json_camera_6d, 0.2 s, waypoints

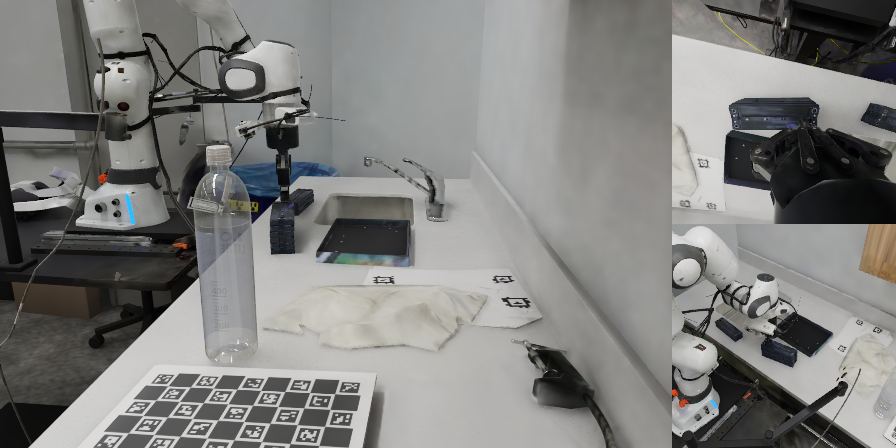R -121 -67 1267, 0 96 28, -7 -28 96, 4. Camera 387, -1 -96 -28
{"arm": {"position": [-0.121, -0.067, 1.267], "rotation": [-0.997, 0.022, -0.069, -0.073, -0.275, 0.959], "gripper": 0.004}}

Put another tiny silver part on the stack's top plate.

{"arm": {"position": [-0.122, -0.066, 1.266], "rotation": [-0.997, 0.018, -0.071, -0.073, -0.277, 0.958], "gripper": 0.000}}
